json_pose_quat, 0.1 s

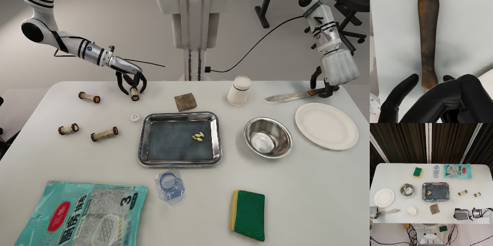R 299 -232 22, 5 -13 -99, -35 92 -14, 41, tips -36 90 123, -52 123 139, -39 71 78, -49 76 61, -64 78 50. L 281 456 18, 6 -25 -97, 97 23 0, 32, tips 21 93 123, 42 122 143, 33 73 79, 47 77 69, 61 81 58. Camera 719 7 469, -53 -6 -84, -5 100 -4
{"right": {"position": [0.299, -0.232, 0.022], "rotation": [0.014, -0.182, 0.981, -0.069], "gripper": 0.041, "thumb": [-0.036, 0.090, 0.123], "index": [-0.052, 0.123, 0.139], "middle": [-0.039, 0.071, 0.078], "ring": [-0.049, 0.076, 0.061], "little": [-0.064, 0.078, 0.050]}, "left": {"position": [0.281, 0.456, 0.018], "rotation": [0.101, 0.616, 0.777, -0.078], "gripper": 0.032, "thumb": [0.021, 0.093, 0.123], "index": [0.042, 0.122, 0.143], "middle": [0.033, 0.073, 0.079], "ring": [0.047, 0.077, 0.069], "little": [0.061, 0.081, 0.058]}}

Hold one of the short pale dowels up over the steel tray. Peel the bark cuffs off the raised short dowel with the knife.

{"right": {"position": [0.298, -0.233, 0.014], "rotation": [0.013, -0.181, 0.981, -0.068], "gripper": 0.000, "thumb": [-0.032, 0.095, 0.116], "index": [-0.051, 0.113, 0.136]}, "left": {"position": [0.280, 0.455, 0.007], "rotation": [0.101, 0.618, 0.776, -0.079], "gripper": 0.000, "thumb": [0.020, 0.095, 0.120], "index": [0.042, 0.117, 0.141]}}
